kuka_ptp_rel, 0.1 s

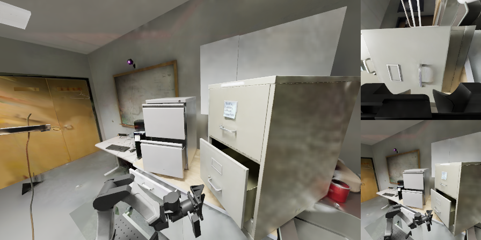R joints -46 103 44 64 -10 91, 391 -305 211, 80 -59 9, 7 -5 -100, 61. Camera -88 -501 730, 81 54 -23, 54 -84 -5

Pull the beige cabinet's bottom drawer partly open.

PTP_REL {A1 -0.13, A2 -0.72, A3 -0.81, A4 0.00, A5 -0.13, A6 0.06}
GRIP(74.0)
